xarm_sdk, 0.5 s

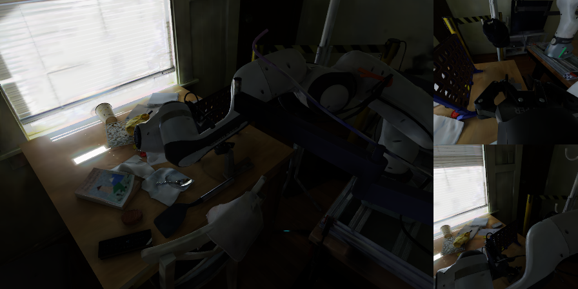R 461 303 185, -21 -88 -42, -97 24 -2, 54. Camera -19 880 784, 52 -57 -63, -73 -68 1
arm.set_servo_cartesian([461.4, 303.2, 185.5, -177.3, -64.9, -106.3])
arm.set_gripper_position(521)

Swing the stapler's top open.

arm.set_servo_cartesian([461.1, 303.3, 181.0, -180.2, -65.0, -102.7])
arm.set_gripper_position(513)
